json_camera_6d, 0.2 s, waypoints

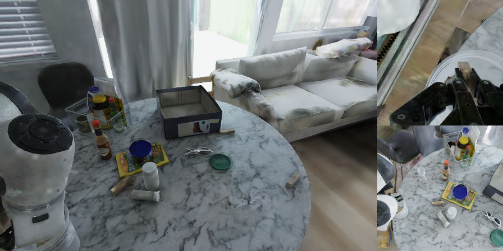R -363 239 444, -50 67 55, 17 -54 82, 14. Camera 577, 0 -81 -58
{"arm": {"position": [-0.363, 0.239, 0.444], "rotation": [-0.847, -0.506, -0.163, 0.167, -0.545, 0.822], "gripper": 0.014}}

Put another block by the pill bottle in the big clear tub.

{"arm": {"position": [-0.360, 0.240, 0.453], "rotation": [-0.850, -0.498, -0.174, 0.167, -0.568, 0.806], "gripper": 0.027}}
